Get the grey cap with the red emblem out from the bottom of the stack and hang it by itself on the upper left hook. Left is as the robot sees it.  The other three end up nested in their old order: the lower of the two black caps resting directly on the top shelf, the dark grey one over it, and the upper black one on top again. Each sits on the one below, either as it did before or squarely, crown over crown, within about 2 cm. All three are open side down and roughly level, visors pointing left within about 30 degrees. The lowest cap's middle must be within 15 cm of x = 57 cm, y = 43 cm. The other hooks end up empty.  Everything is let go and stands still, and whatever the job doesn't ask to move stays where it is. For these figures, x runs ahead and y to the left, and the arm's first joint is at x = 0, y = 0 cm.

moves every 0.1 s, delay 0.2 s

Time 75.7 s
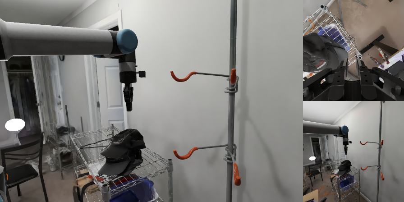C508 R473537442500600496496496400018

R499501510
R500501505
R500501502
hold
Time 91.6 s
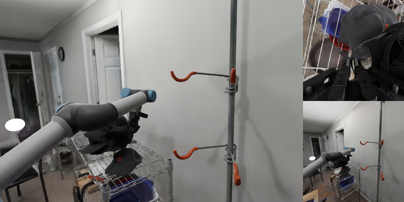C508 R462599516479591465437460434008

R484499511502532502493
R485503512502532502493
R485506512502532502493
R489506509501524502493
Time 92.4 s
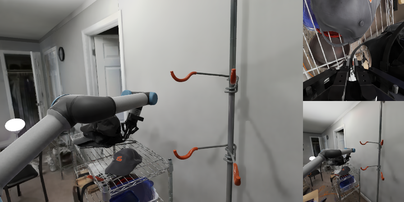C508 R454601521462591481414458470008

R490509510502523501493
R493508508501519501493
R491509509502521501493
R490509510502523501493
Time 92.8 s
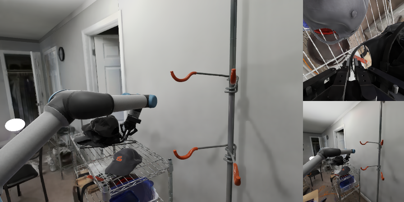C508 R451603524459591489411458485008

R493507509502519501493
R492508510501522500493
R491509511501524500493
R493508509501520500493
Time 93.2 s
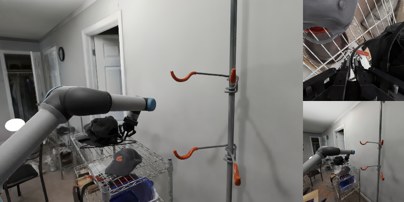C508 R448605526457590498410457501008

R491509510501522500493
R489509511501523500493
R490507509500519500493
R489508510500521500493
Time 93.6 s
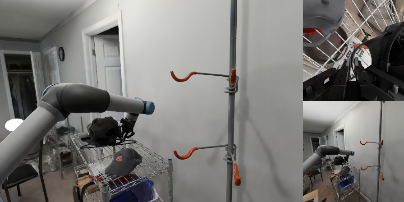C508 R446608528458590505411457517008

R488509511500523500493
R490507509501519500493
R489507511501521500493
R488506512501523500493
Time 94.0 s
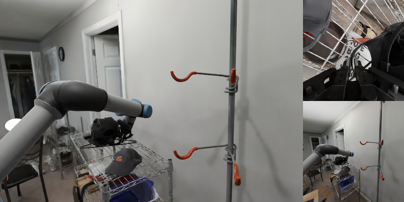C508 R443610530460591512415458532008

R490510510500518499493
R492513508499514498493
R495517505499508497493
R498519503498504496493
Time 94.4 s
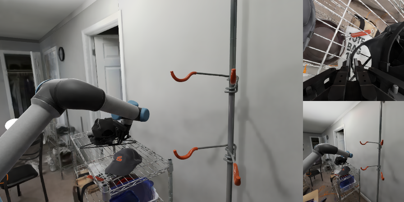C508 R441612532463591519422458546008

R499518502499502497493
R500516501
R500512501
R500509501
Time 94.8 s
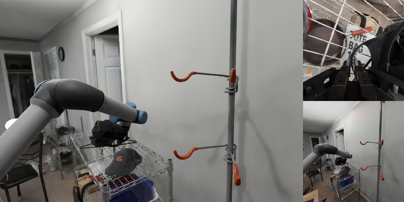C508 R440616533466592520423461551008

R500507500500500500514
R500505500500500500511
R500504500500500500511
R500503500500500500511
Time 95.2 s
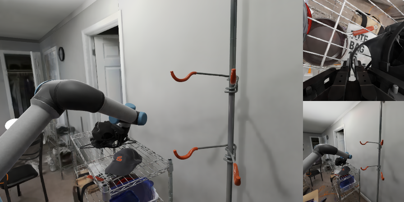C508 R440617533467592520423461551008

R500501500499500500505
hold
hold
hold
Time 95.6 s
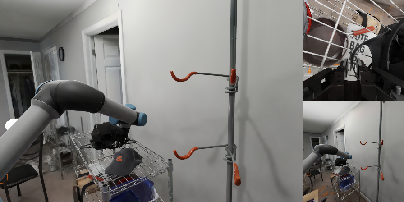C508 R440618533467592520423461551019

R501498501
R501498501
hold
hold
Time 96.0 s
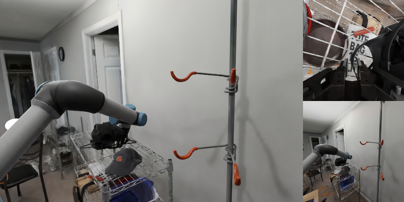C508 R440619533467592519423462551018

hold
R501496499
R503491498
R505487497
R506483496
R509481496
R510480495
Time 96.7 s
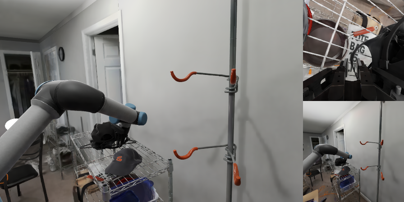C508 R440617533467592519423462551018

R512480494
R513481493
R515481493
R515482493
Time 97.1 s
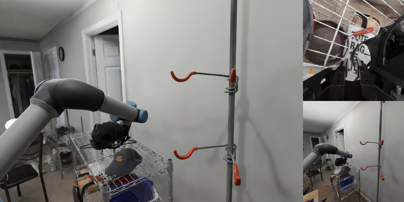C508 R442614532467592519423462551018

R513485494
R510488496
R507491497
R505493499
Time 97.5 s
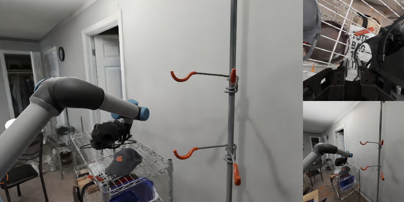C508 R444611530467592519423462551018

R504495499
R503495500
R503496500
R502497500
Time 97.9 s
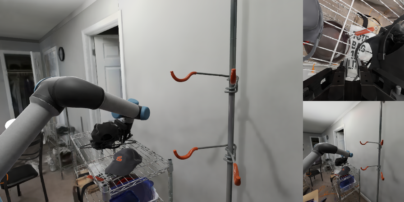C508 R445610530467592519423462551018

R501498500
hold
hold
hold
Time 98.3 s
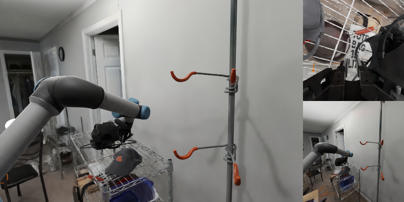C508 R446609530467592519423462551018

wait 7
R500502499501497499500
R500502499501494498500
R501503498501490496500
R502504497502486495500
R503504497502482494500
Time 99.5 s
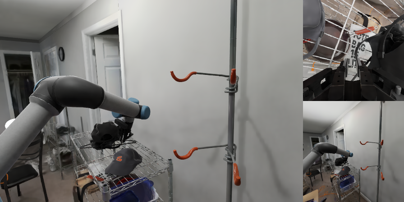C508 R446609530467592519422462549018

R504505496502478493500
R505506496502474492500
R505506495502470491500
R506506495502466490500
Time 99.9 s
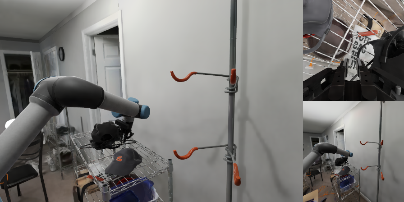C508 R447609529469594517414465538018

R506506494502463490500
R507506493502460490500
R508506493501458490500
R508505492501456490500
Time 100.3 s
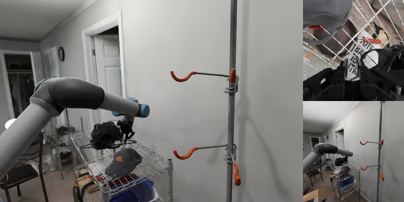C508 R448610528473596511405472513018

R508505492500454491500
R509504492499452492500
R509503491499451492500
R509503491498451493500
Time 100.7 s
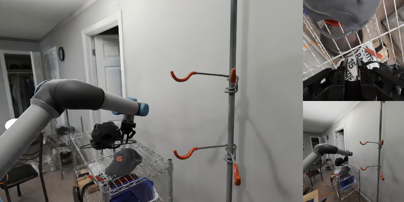C508 R451611526479598503405480478018

R509502491497450494500
R509501491497451495500
R509501491496451496500
R509500491495452497500
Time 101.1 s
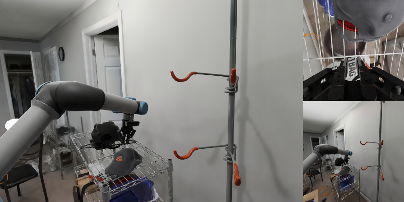C508 R453611524485599495420485442018

R509499492495453498500
R508499492494454499500
R508498492494457500500
R508498493494459500500
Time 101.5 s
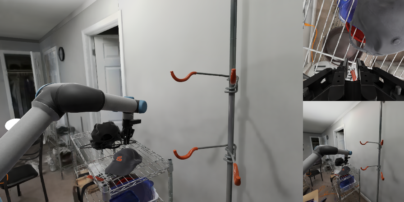C508 R455611522492599487449485415018

R507498493493462501500
R506498494494465501500
R506498495494469501500
R505498495494473501500
